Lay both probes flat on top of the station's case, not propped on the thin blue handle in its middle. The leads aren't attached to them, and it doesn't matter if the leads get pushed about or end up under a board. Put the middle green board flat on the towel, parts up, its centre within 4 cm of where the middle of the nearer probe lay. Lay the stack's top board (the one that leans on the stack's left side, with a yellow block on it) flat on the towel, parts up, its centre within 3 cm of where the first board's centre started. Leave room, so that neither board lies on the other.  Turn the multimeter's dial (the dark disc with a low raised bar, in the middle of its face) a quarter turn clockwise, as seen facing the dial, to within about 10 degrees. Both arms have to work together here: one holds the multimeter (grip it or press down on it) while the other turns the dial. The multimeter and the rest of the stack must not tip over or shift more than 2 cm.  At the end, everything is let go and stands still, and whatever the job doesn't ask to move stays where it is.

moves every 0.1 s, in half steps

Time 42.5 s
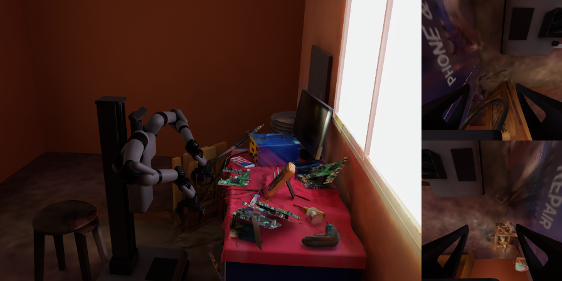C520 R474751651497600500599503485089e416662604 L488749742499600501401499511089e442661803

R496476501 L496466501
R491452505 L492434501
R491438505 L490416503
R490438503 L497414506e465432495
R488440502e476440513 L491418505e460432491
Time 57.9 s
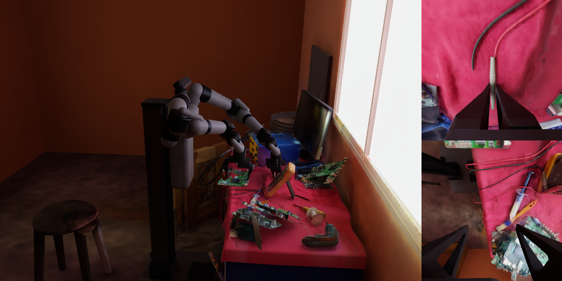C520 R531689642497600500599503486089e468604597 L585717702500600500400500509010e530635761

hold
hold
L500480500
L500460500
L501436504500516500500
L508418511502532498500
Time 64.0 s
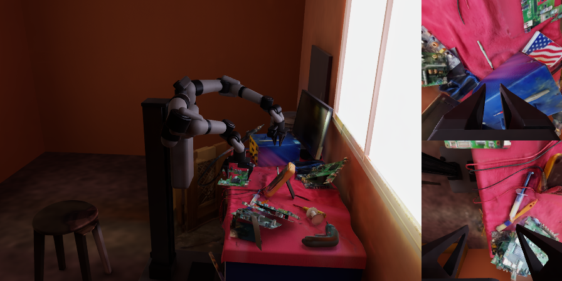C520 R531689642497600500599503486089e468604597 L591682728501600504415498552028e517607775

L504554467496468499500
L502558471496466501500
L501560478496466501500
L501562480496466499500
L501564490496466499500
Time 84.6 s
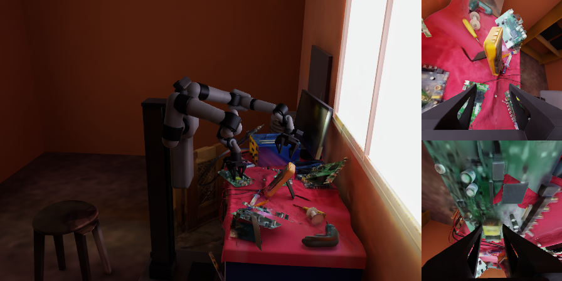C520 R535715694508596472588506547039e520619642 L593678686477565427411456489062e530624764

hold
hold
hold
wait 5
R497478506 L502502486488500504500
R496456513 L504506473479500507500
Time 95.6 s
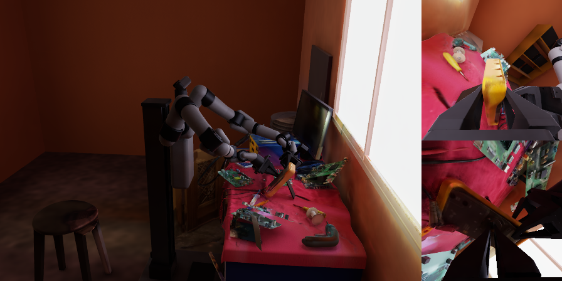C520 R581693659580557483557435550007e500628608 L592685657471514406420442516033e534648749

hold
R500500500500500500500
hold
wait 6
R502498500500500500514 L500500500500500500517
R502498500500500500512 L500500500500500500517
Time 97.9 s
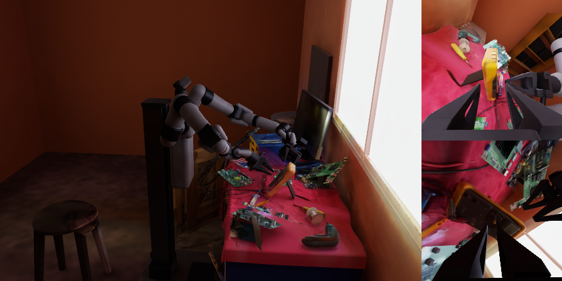C520 R573690661579558483558436550017e498623608 L593682672470529409418443509048e533640757

R478474505 L503478548535498487500
R478474505 L503482550535498487500
R478474505 L503482550535498487500
R478474505 L503480550535498487500
R478474505 L503480550535498487500
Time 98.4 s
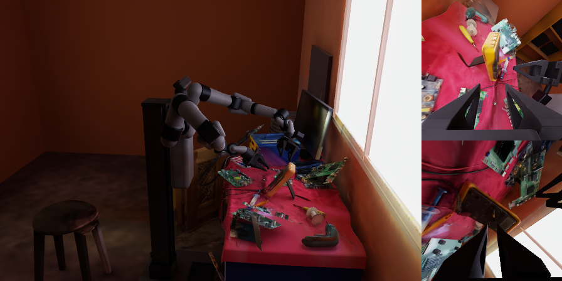C520 R568686662580558483558436550017e497619608 L593679683474558422413451493048e531628763

R486482502 L504484532521498493500
R496488501 L504490512508498497500
R500492500
R500492500
R500492500
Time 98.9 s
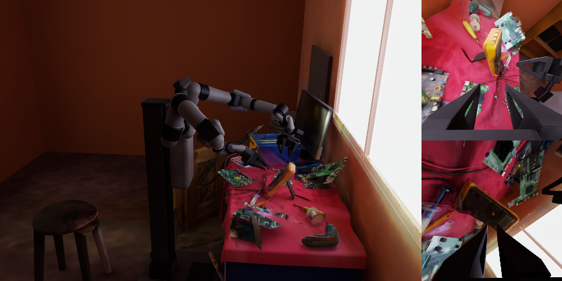C520 R567684662580558483557435550017e496618608 L593677686476563426412454490048e530624764

R498494500
R500496502
hold
hold
hold
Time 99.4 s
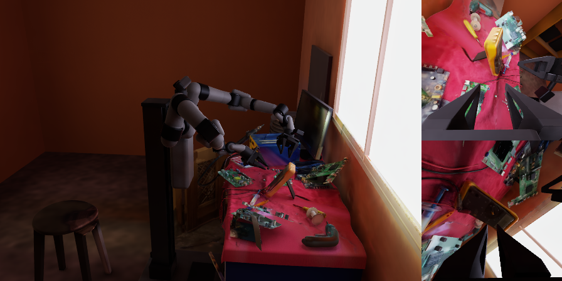C520 R567684663580558483557435550017e496618608 L593678686477563426412455489048e530624764

hold
hold
hold
hold
hold
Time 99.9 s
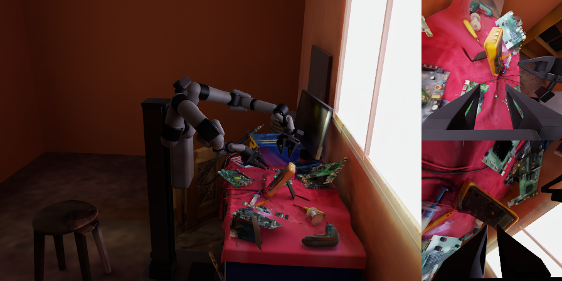C520 R567684662580558483557435550017e496618608 L593678686477563426412455489048e530624764

hold
hold
hold
hold
hold
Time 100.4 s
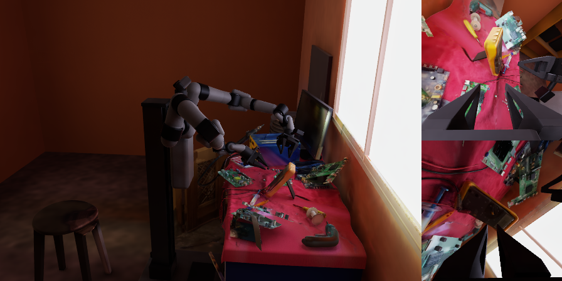C520 R567684663580558483557435550017e496618608 L593678686477563426412455489048e530624764

done
